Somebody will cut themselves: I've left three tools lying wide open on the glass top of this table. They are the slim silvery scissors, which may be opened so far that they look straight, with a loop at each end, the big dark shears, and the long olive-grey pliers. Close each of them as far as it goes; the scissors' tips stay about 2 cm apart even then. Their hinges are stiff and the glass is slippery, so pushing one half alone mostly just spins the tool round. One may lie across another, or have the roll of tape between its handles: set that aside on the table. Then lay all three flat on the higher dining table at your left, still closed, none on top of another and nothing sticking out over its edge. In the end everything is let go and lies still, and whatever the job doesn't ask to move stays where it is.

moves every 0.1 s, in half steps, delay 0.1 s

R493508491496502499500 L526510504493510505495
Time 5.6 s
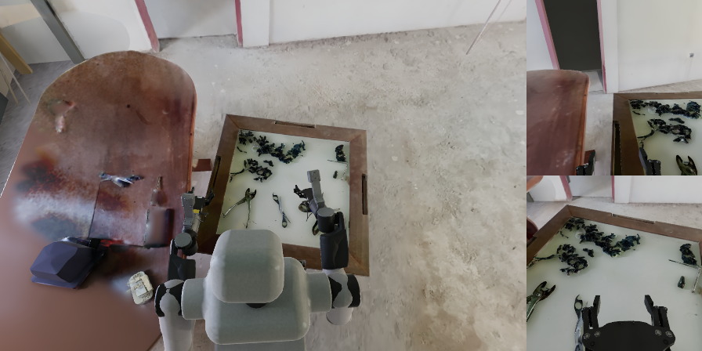C561 R546790398484559579598502518070e565782272 L436787393509527596600501491071e431778248

R487518482492502499500 L551520511488518510495
R480522476490502500495 L562518515486522512491
R482522475490504498495 L564520515486524512493
R482520475490502498494 L564518517488524512490
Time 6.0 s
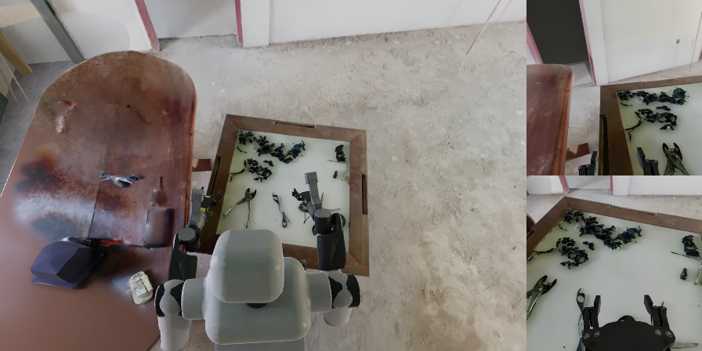C561 R544794394487563576599502516068e563783270 L446791394518537591597506478063e427779253

R480520474490502500500 L562520515486522512493
R482520477492504501495 L562518515486522512491
R480522476490502500500e518496491 L562518517485522514494
R482522475490502498495e557490501 L562518517487524514491
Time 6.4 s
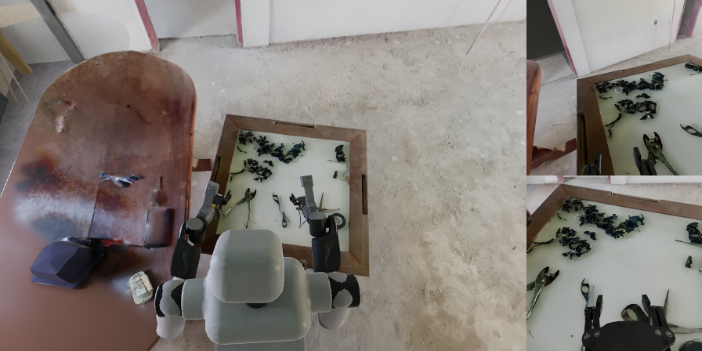C561 R540798389488568572599503513062e560783269 L459796397529549582592510462051e423780263

R490522474489502494500 L564516517488524512493
R484522475490502496500 L560520516486522512491
R486520477490502496500 L562518517486522512494
R482522475490502498495e514496502 L560518516487522514491
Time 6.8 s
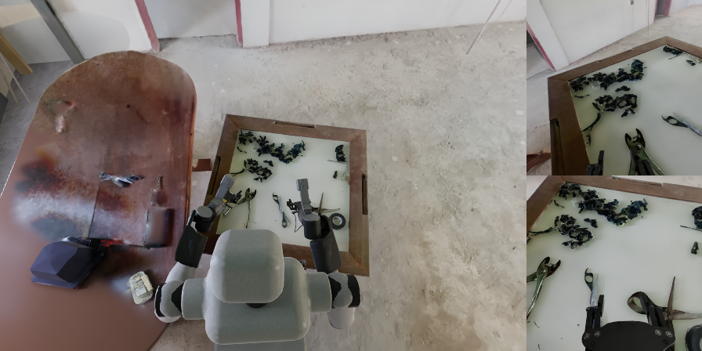C561 R537802384491574567599502510058e567782269 L473801399537560571583512446041e420780277

R486520477492502497495 L560518516487522514493
R482520477490502498494 L560520516486524512491
R480522474490502500500e504500503 L560518518486524512494
R481520479490502498495 L560518518487522514491
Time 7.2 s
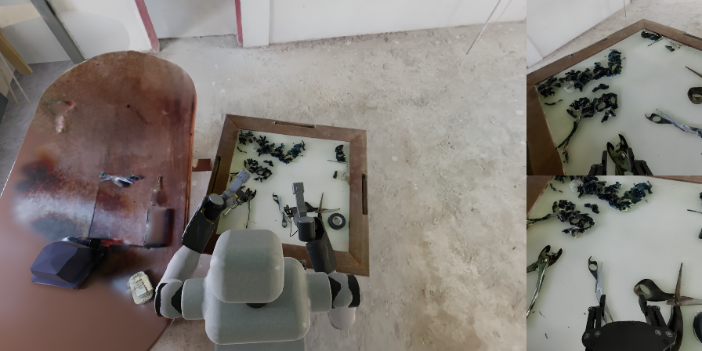C561 R534806379494578562600502508052e567782269 L485807401542570557572512431030e419777293

R486522477490502496500 L562516519488522512493
R480520476490502498500 L564518517486522512490
R480522474490502500500e494500499 L560518518485522514493
R480522476490502500495 L562518517486522512491
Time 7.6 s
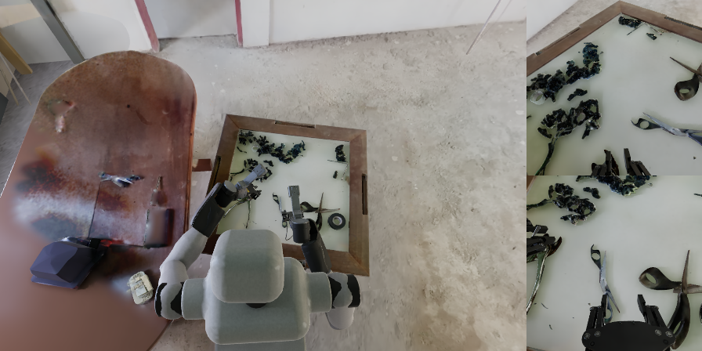C561 R531811374496582557600501506048e565782269 L498812403544580541559509420019e423772309

R484522477490502498495 L560518518488522512494
R482522477490502500494e490502498 L556516518488520512493
R483518479492502501500 L548512516490516510500
R488514486494502499500 L538508515492514509500
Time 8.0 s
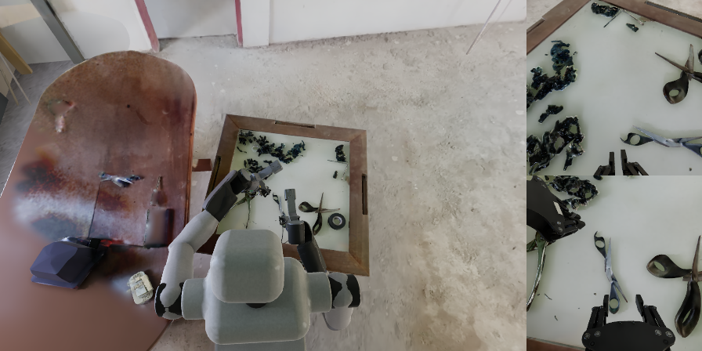C561 R528815370498586551600500504042e563782268 L510816405543587526545505411008e431763323

R491508490 L521504508497508506500
R491508490e515498507 L517502509497506504494
R493508491496500499500e519498507 L517508505495508503494
R497508493 L519504505497506504500
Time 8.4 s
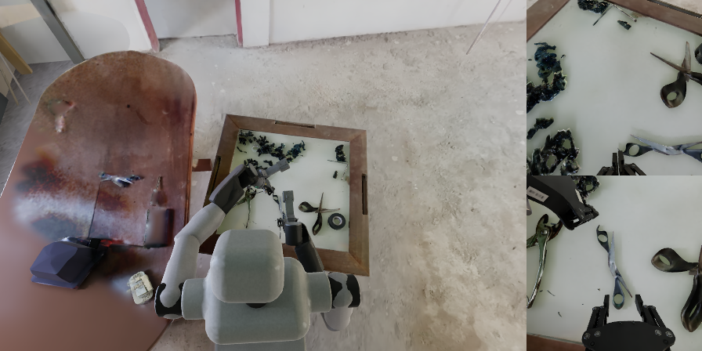C561 R526816367498587549600501502041e563782268 L515818406541589520539502408000e436758329

R496504497 L515504505497504504500
R497506495498500500500 L515504505497506504500e517474521
R497506493 L515502507497506504500e517472521
R495506493496500499500e511498508 L511502508499506506500
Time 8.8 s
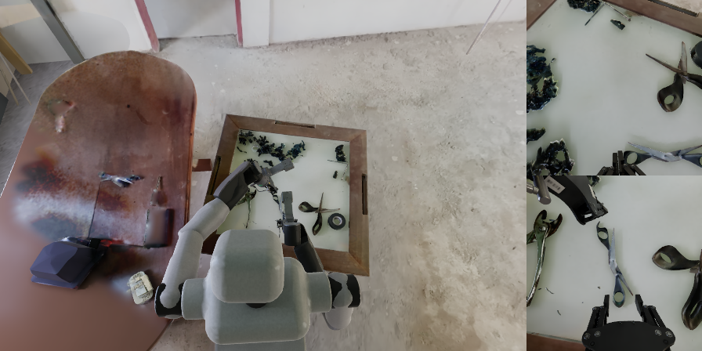C561 R526817367499588548600500502041e564782269 L518819407540590516536501407000e441755332

R497506493e514498511 L513502504497504504500
L508500503
hold
hold
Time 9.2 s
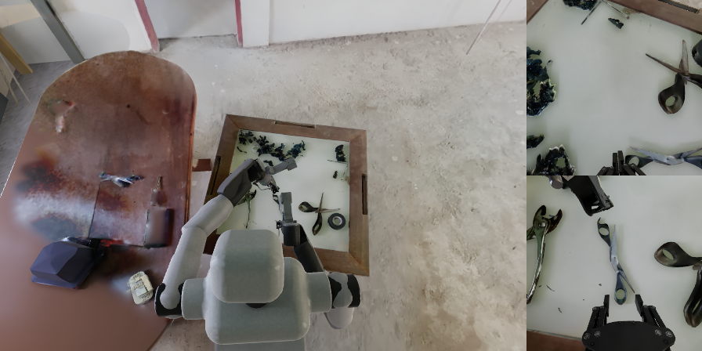C561 R525818365499589546600500502041e565782269 L520819408539591514534500406000e444752334

hold
R500514502500500500495 L500512500
R501528504500498500495 L500526500
R504532501500498500495 L498532500
R504528501 L498532498
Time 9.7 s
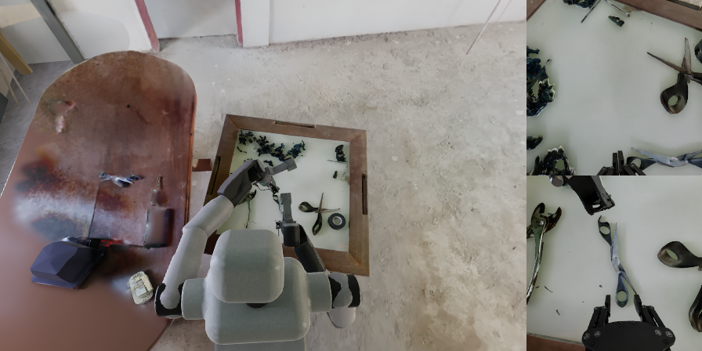C561 R525821366498588547600501503036e568782270 L520822408539591514533500406000e445752334

R502526498 L500528498
R501524496 L500526498
R502516498498500498492e519496509 L500516498
R500510498498500498492e516496511 L498508498
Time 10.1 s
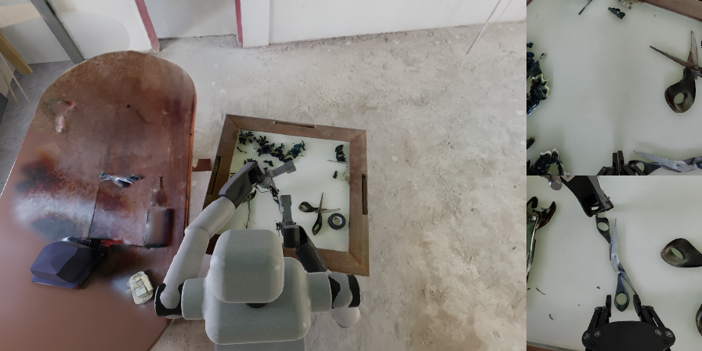C561 R525826366498588547600500503033e571781270 L520827408539591514533500406000e446753333

R502502502500500500468 Le493494505
R500502500500500500472 Le495494505
R500502498500500500475 L493500505
R500502498500500500476 L495500503
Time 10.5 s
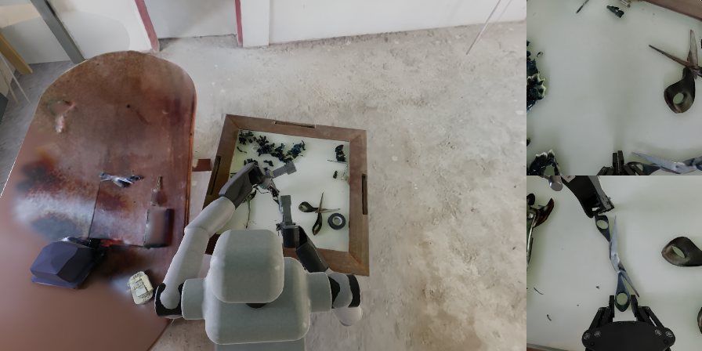C561 R525827366499589546600500503025e573780272 L520828407539591514533500406000e446752333

R500500498500500500476
L487502494
R499502496 L473502489500498500500
R495502493 L461504481500488500500
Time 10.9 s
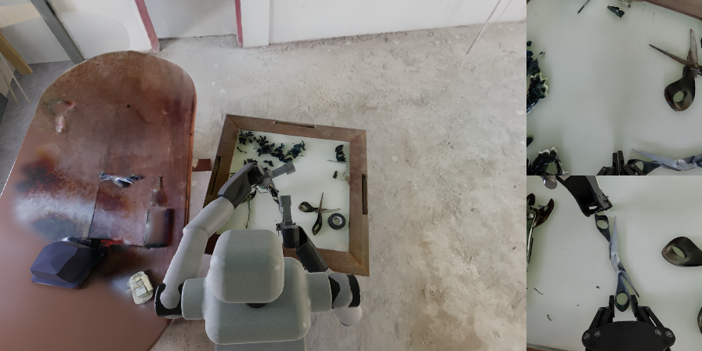C561 R525827366499588547600500503025e573780272 L518827407539591514534500406000e444753333

R490500488 L456502474500482500500
R486500485 L453502464498480498500
R482502485 L454502462498480498500
R482502485 L455504456498478500500
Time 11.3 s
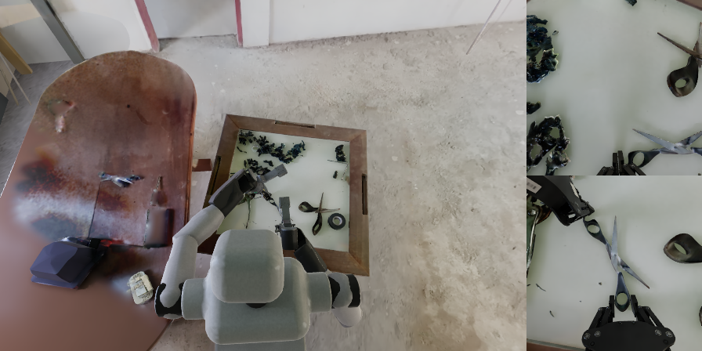C561 R524827364499588547600499503025e572780271 L509827402536591519545501411000e433760326

R483502483 L457502452500478500500
R483502483 L464502447500480498500
R484500485 L469504446498480498500
R484500485 L474504449498482498500
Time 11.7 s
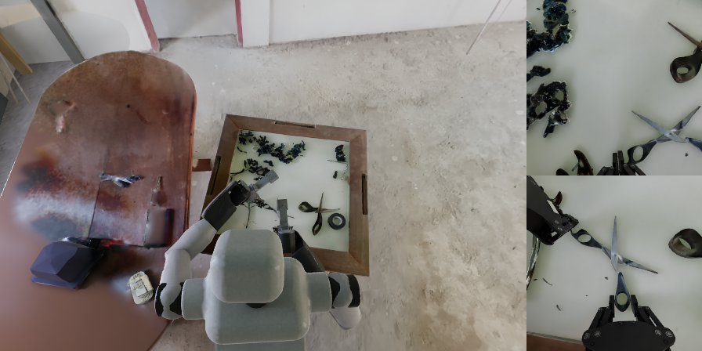C561 R522827362499588547600499503025e571781269 L501827394533591525559501419000e426768315

R486502487 L478504452498482498500
R489502492500500502514 L485504471498490502500e449474514
R493500495498500502514e487502492 L484502487499496506500e468478519
R495500495498500500511e487502492 L490500500
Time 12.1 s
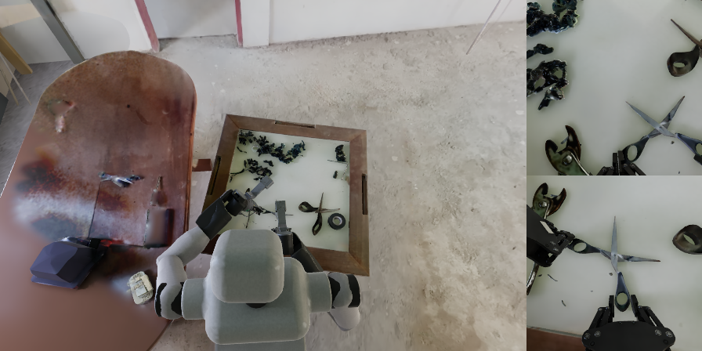C561 R520827360499588547600500503031e571781268 L498828387532591527566499425000e419769311

R500500500
hold
hold
hold
R500484500 L507484505492500509500
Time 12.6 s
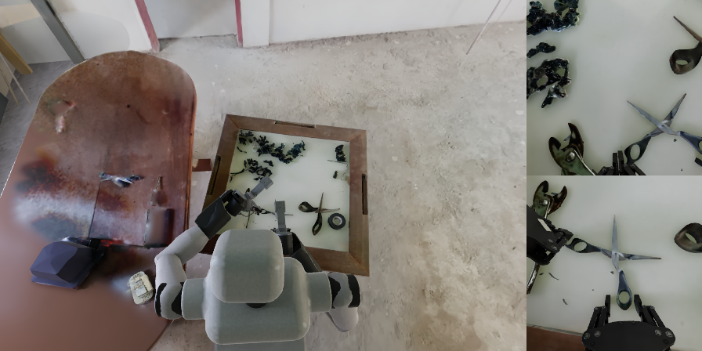C561 R519827360499589546600499503037e569781267 L497828387531591528566500425000e418767313

R500468500 L512468510487500516500
R519460505500490502500 L511460516490500523514e505392612
R541464509498480502500 L514464511490500523512e522402595
R567472513498478498506 L524472500491500519521e538422573
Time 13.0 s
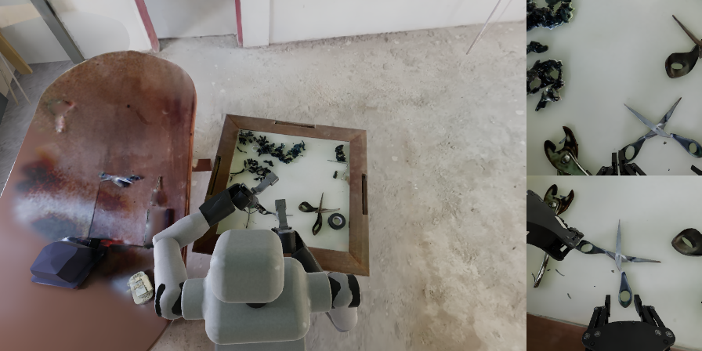C561 R521822359496590544600500509037e571780268 L501824385524595518567497426007e419756326

R569480514496478497506 L528476503495502517513
R575486515497478495511 L529486495491500515519
R576488519497478495508e622434545 L536488490490500510513
R578490517497476493511e622418545 L534492492492500513519
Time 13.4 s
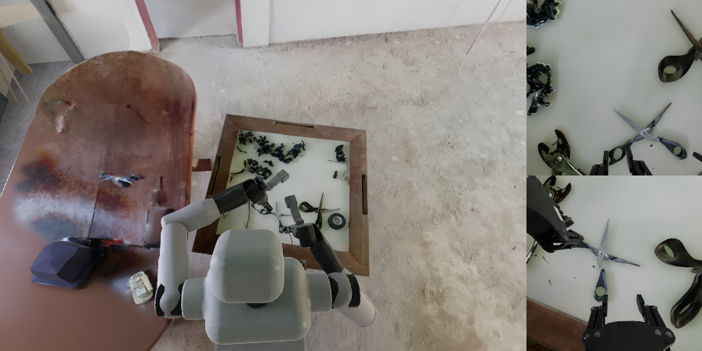C561 R533819360488591539597502526047e587774271 L506820383514598511568499426030e428745336

R582490518497476491508 L534496492492500513513
R575492515495480491511 L532498491494500511519
R563492513497484493508e577406533 L523498494494500509514
R551492511499486496505e568404532 L521498493495500507508e540460517
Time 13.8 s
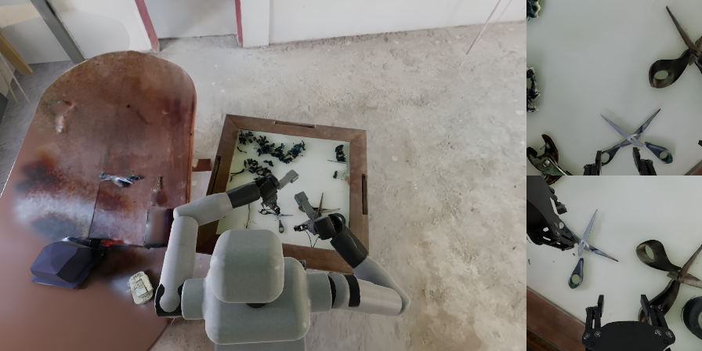C561 R546818362484593534591501541060e606758278 L513820381506600504568499427054e438739341

R537496506499492494500 L510498500e524460514
R527498507499494496507 L508496503501500504512
R522498504498492498507e527444521 L508498499499500506512
R527496507500492498500e529436523 L513500496497500504508
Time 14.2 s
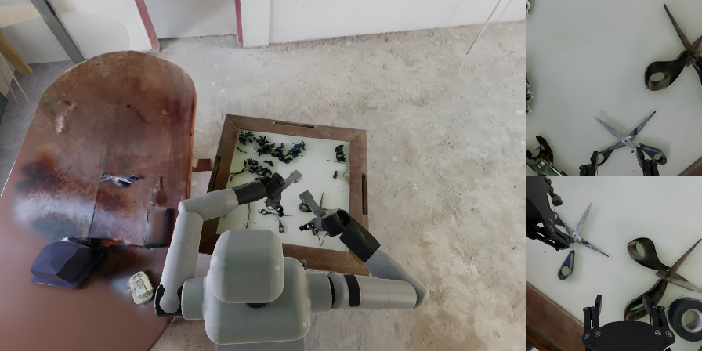C561 R551817363483593531588501547067e614746282 L515820380502600502569500427066e444733343

R525494506499494496500 L511500496e523470508
R521496506499496496500 L507500497497500504500e521466508
R515496505500494500500e512464512 L503496505501500506500
R517498505500494500500e514458513 L508498499
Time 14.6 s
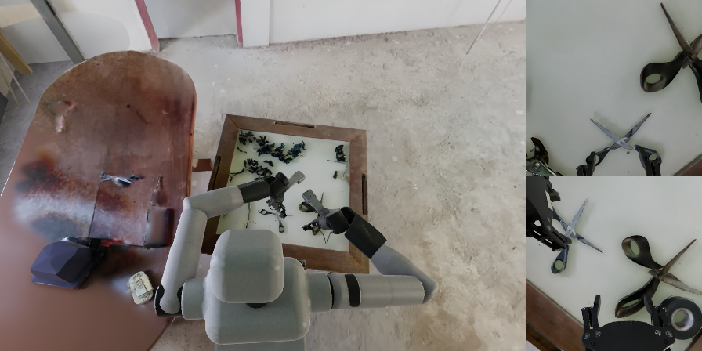C561 R555817364482594529586501551069e618738285 L517820379500600500569500427070e448729344

R521498506 L509500497498500502500
R511496506 L504500501
R503498505 Le506488501
R502498502 Le504488503
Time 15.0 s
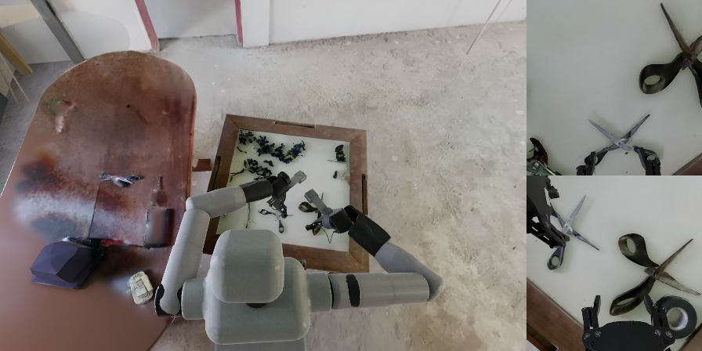C561 R558817364482594529585500553069e619733286 L518819379499600499569500428070e450728344

hold
hold
hold
hold
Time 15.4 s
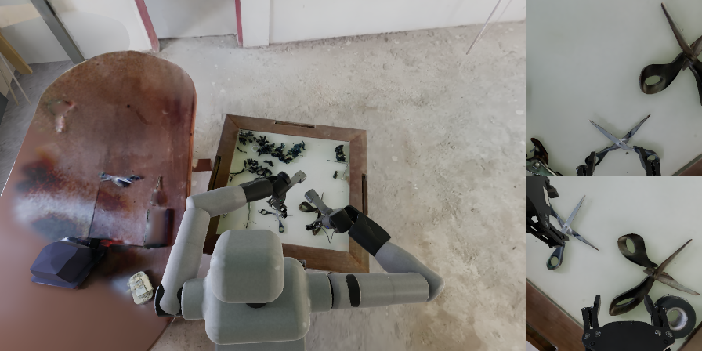C561 R558817364482594529585500553069e620733286 L518819379499600499569500427070e451727344

hold
hold
hold
hold
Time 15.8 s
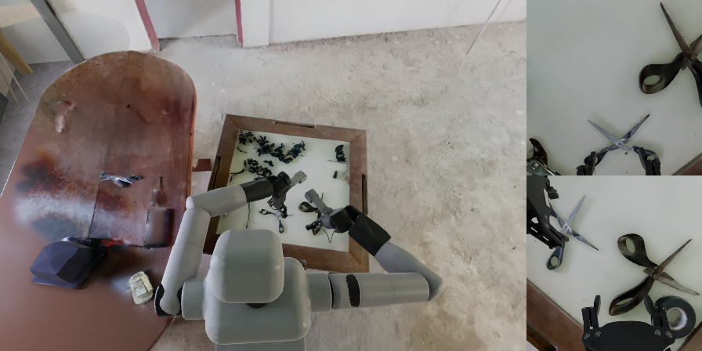C561 R558817364482594529585500553069e620733286 L518819379499600499569500427070e451727344

L507512497
L513526496500496500500
L509532493
L503530496
L498528498
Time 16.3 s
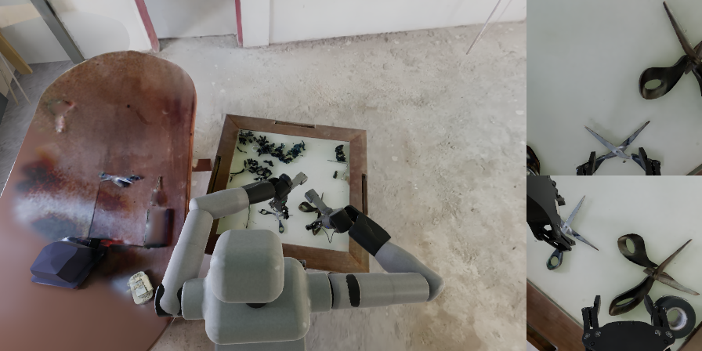C561 R558817364482594529585500553069e620733286 L520824379499600499570500429070e453730343

L499526496
L501516496500500500487
L500508498500500500487
L500504498500500500477
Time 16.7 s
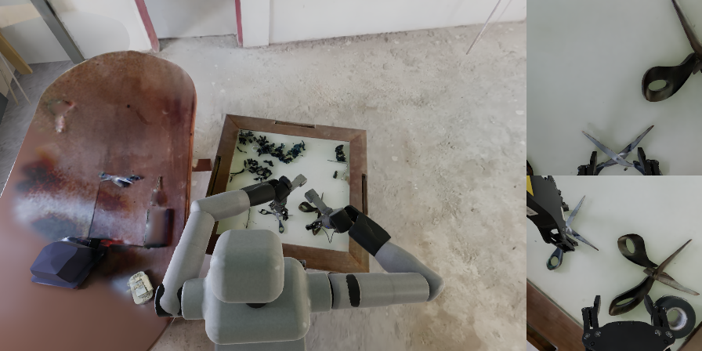C561 R558817364482594529585500553069e620733286 L520827379499600499570500429062e454732342

L498504498500500500484
L498502498500500500491
hold
hold
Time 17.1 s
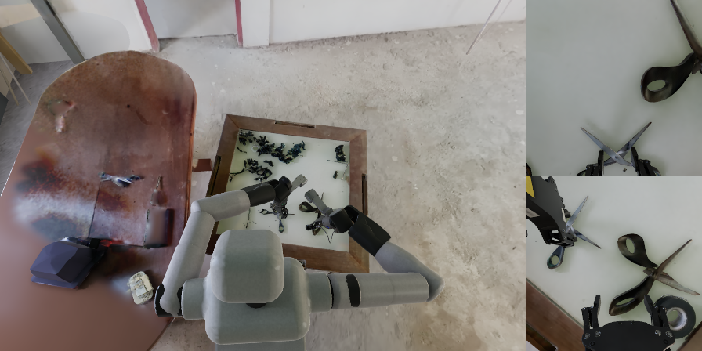C561 R558816364482594529585500553069e620733286 L520828378499600500570500429043e454732342

hold
hold
L500502500500500500464
L500504500500500500464
L500502500500500500469
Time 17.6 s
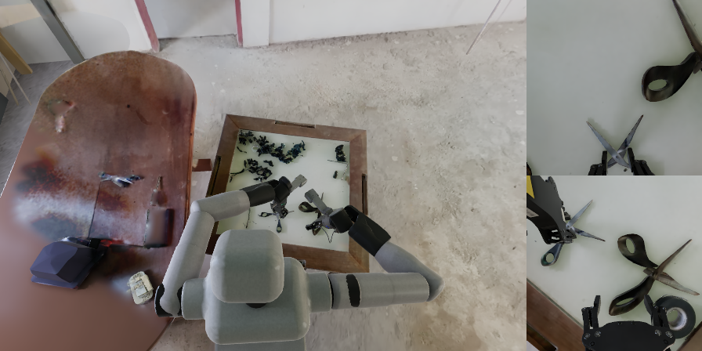C561 R558816364482594529585500553069e620733286 L519828378499600500570500429025e454732342

L500500500500500500483
L500500500500500500484
L500500500500500500484
hold
L500492500
L500484500
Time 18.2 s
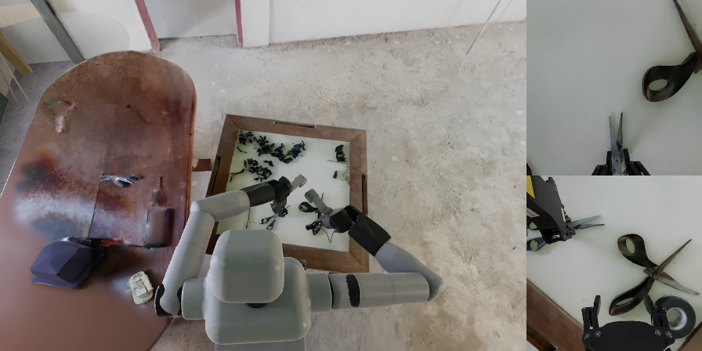C561 R558816364482594529585500553069e620733286 L519828378499600499570500429017e454732342

L501460504
L501438504
L501454506
L501482508
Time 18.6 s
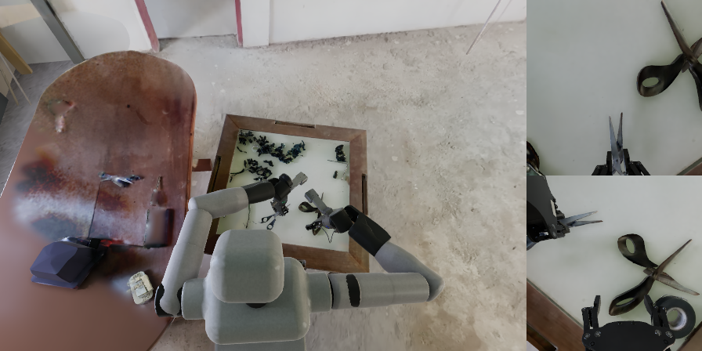C561 R558816364482594529585500553069e620733286 L520821378499600499570500429017e452728344

L500498502
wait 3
R502500502498494498500 L477480504500498500490
R501500504499488496500 L452464506502496498490
R503502507500488498500 L436456516505494497490
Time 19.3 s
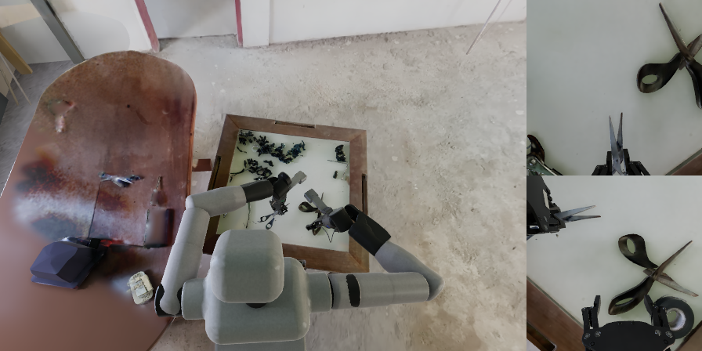C561 R558816365482594528583499556069e619733286 L517818378499600499571500429017e449726344

R501504504500494500500 L458472509
R506504503498494498500 L460472509504494499490
R504504503499490496500e502490514 L452464506502494498490
R503502505499488496500e501488516 L437456514504494499490
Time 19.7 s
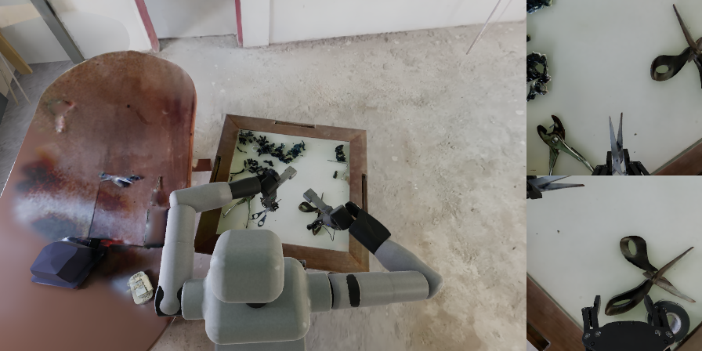C561 R558817365481595526579499561069e619732288 L507811379501600501573500432017e437721346

R507498507501492496500 L458472511
R507500507500494498500 L460472507502494498490e464460496
R506504503498490498500 L450464506502494498490e455450492
R505502505499488496500 L432454517506492499490
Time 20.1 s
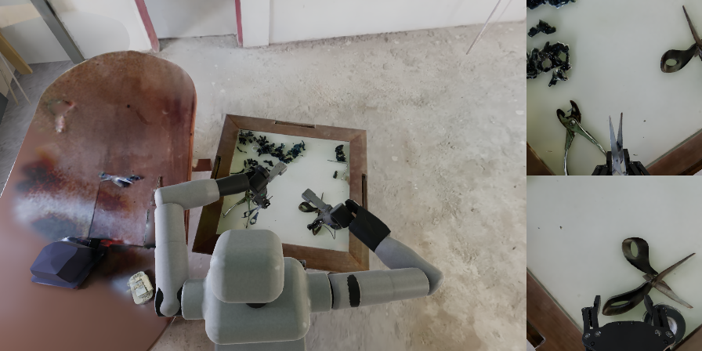C561 R559817366481595525574497567069e619731290 L498805381502600502576500435017e427715345

R503502505500494498500 L458472509
R501502504500494498500 L460474507502496498490
R504504503498490498500 L450466506502494498490e460456483
R503502505498488498500 L437456512502492498490e453444478
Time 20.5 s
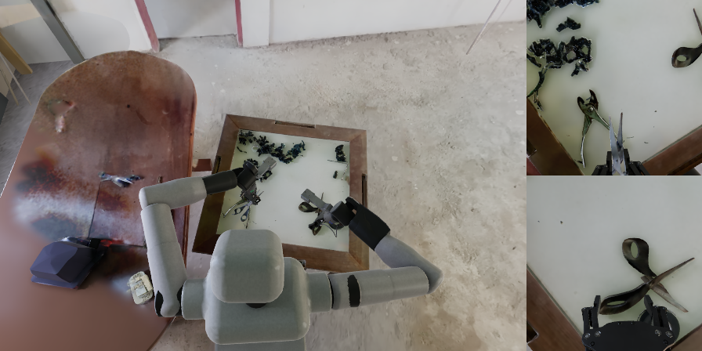C561 R559817367481595523569496572069e619731291 L488798382504600504578500438017e418708342

R501502504500492498500 L456470511
R499502504500492498500 L456474509504496501490
R501504504498488498500e500492514 L446470505502494498490
R501502506498488498500e499492516 L439466510503492496490e456458470
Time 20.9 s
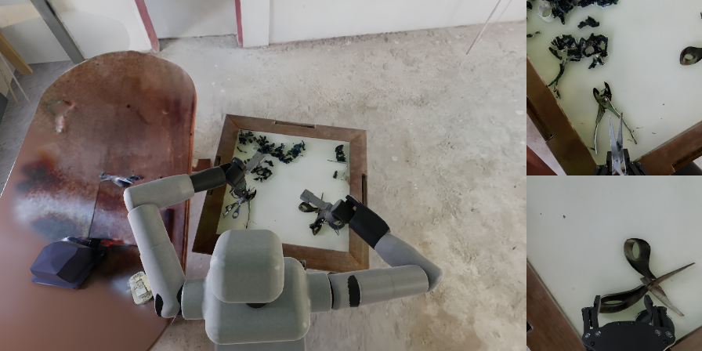C561 R560817367481596521563495577069e619730292 L478792384504600506581500441017e411701339

R506500511501488496500 L437474510502490498490e464456472
R506500511501484496500 L427476512502488502490
R503502507499488496500 L448486507500492500490
R501502506499488496500 L450492508500492500490
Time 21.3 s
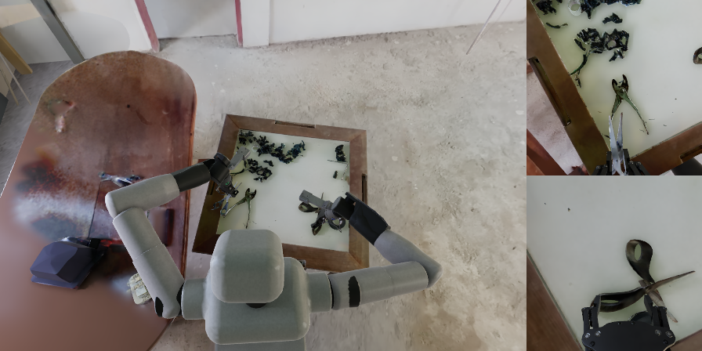C561 R561817369482596519555494583069e619729295 L466787385505600507584500446017e403695333

R503504507499484496500 L440496506498488502490e481474479
R505502509499482496500 L427498510498486502490e482470477
R502502511501482496500 L425498514499486504490
R502502511501482496500 L425502512498484502490
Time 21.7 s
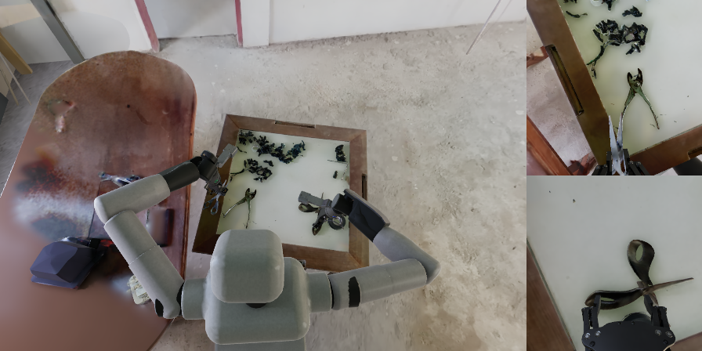C561 R562817370483597516544493589069e618730297 L454787387504600506588500453017e398692329

R503504509499482496500 L429504510498486502490
R502502511499482496500 L429504510498486502490e485486481
R502502511499482496500 L430504508496486501490e489482484
R505502509499482496500 L425500512498484502490
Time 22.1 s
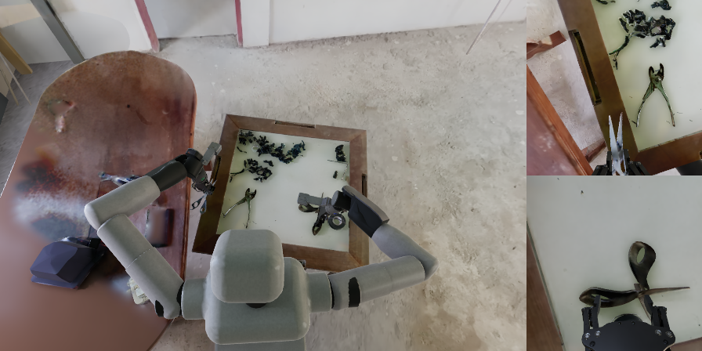C561 R563818372484598513531492595069e617730300 L440788388503600504592499461017e394691325

R503502509499482496500 L427502510498484502490
R502504511499482496500 L428504508498486502490
R502504511499480496500 L430504508498486502490
R503502509499480496500 L430506508498484502490
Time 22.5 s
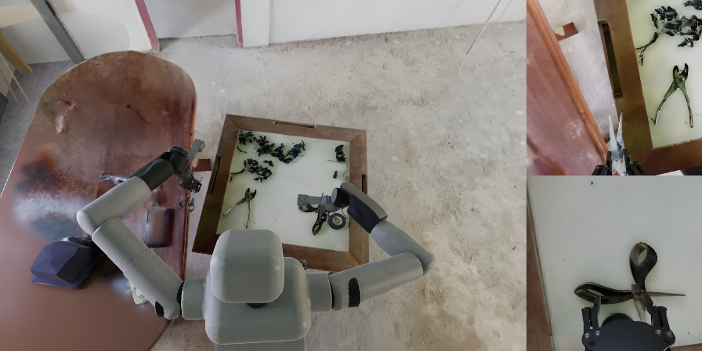C561 R564818374485598510517492598069e616730302 L426788390501600502595500470017e391692322

R503502509501482496500 L430506508498486502490
R502502511501482496500 L430506506496486501490
R505504509499482496500 L430504506496484499490e495502495
R503504509499482496500 L437508510498486500490e496502497
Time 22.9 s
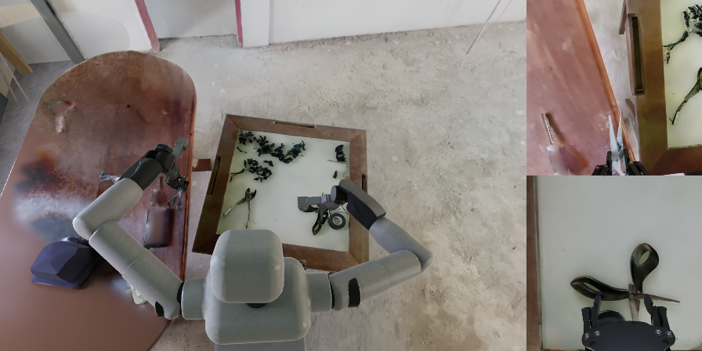C561 R565818375487599508503492600069e615730305 L412789392500600500598500480017e388694320

R503504509499482496500 L438512508498488502490
R503502509499482496500 L463528502498492502490
R504502511499482496500 L480542499
R502502511499480496500 L494536499
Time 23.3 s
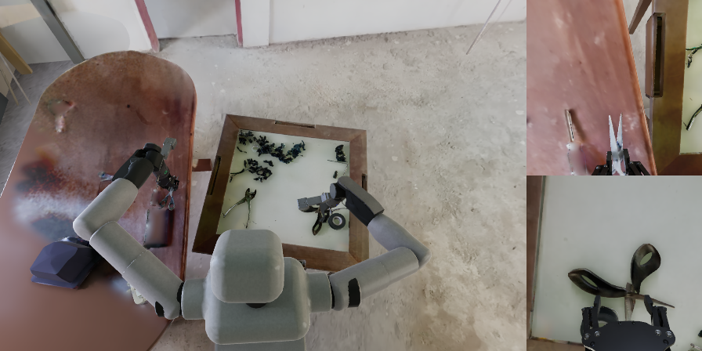C561 R566818377489599506489493599069e614731307 L403792393500600499599500487017e388695320

R503504509499480496500e494488521 L498524500
R503504509499482496500e495484519 L502510502500500500524
R506500513501482494500 L502504500500500500524
R504500513501480494500 L502480502502500500519
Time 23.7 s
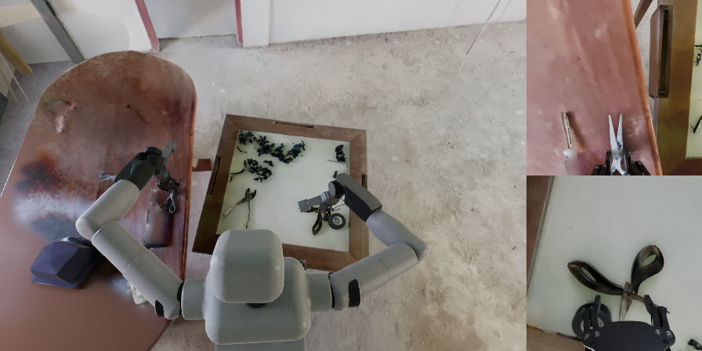C561 R567819378492600503475495597069e613729311 L402797393499600498599500487028e388697321

R503502509499480496500 L502460502
R503502509499484496500 L524452502500504500508
R503504507499486496500 L546456502500506500508
R501504504498488498500e495484515 L548466502500506500505
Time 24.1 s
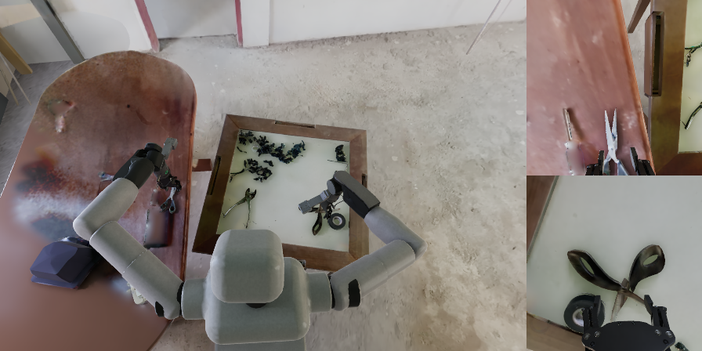C561 R568819380495600502462496593069e612729313 L405790393500600498599500486044e389694320

R501502506498488498500e495482515 L546464504502508500509
R504498511501486496500 L552460503502508502508
R503500509501488496500 L548466504502506502505
R501504504499488496500 L546466504502508502509
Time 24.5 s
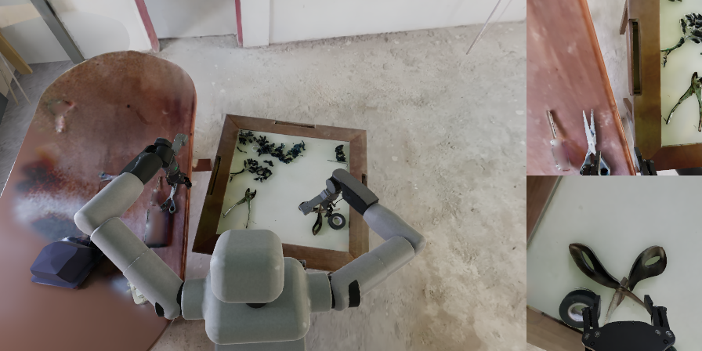C561 R568819381497600501454497589069e611727316 L416783393500600499598500482054e392688322

R501504506499486496500 L546466502500508500508
R501502506500488498500e496484513 L544466503500506500505
Re498480512 L524480502
R503498505500496498500 L516482503501504504508
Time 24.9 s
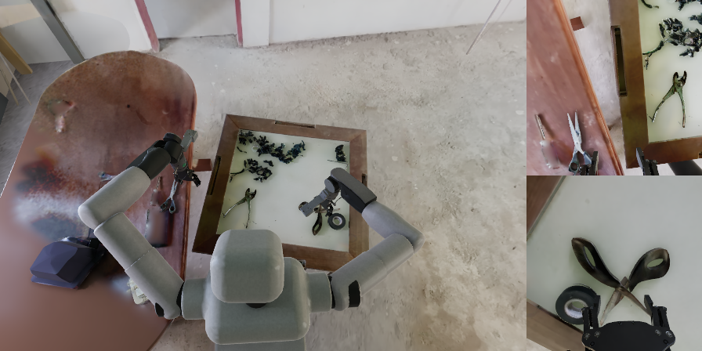C561 R568820382498600501446498584069e610726318 L425777393501600499597499478062e398681323

R503500505500494498500 L518482501502504502508
R501502504500494498500 L522482502502504502505
R500502502498494498500 L514486500e530472503
R500502502e494484511 L510488502
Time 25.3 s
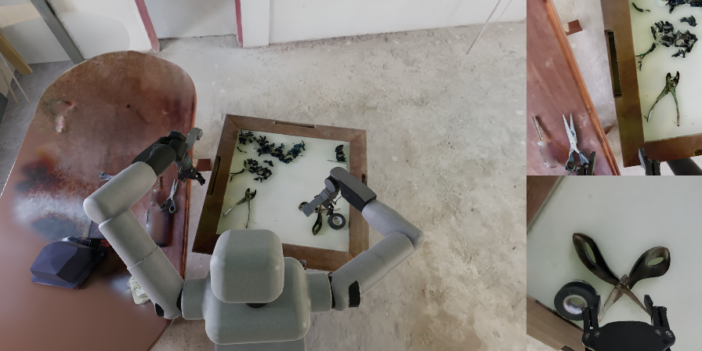C561 R569819383499600501443499582069e609724319 L429774393500600499597500475069e404674324

Re496482511 L512490500
R503500505500496498500 L512490500500500502500
L512490500
R500504500500496498500 L512490500
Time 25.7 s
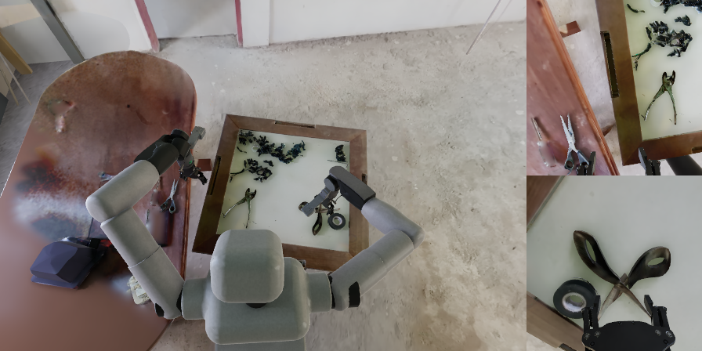C561 R569819383500600501442500581069e609722320 L432772393500600499596500473069e407672324

L508492501
R498502498e497484508 L504496501
R498502498e497484508
hold
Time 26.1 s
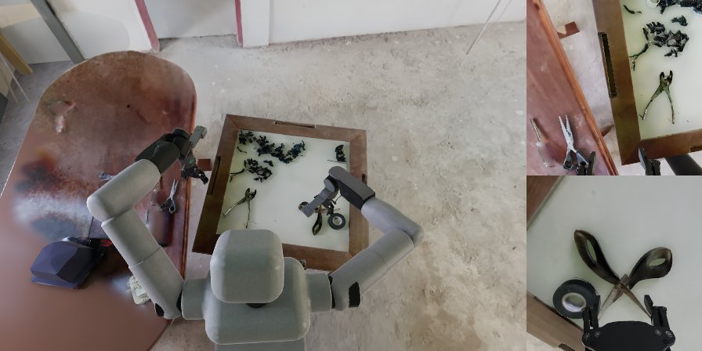C561 R569820383501600501441500580069e609722321 L433771393500600499596499472069e407672324

hold
hold
hold
hold
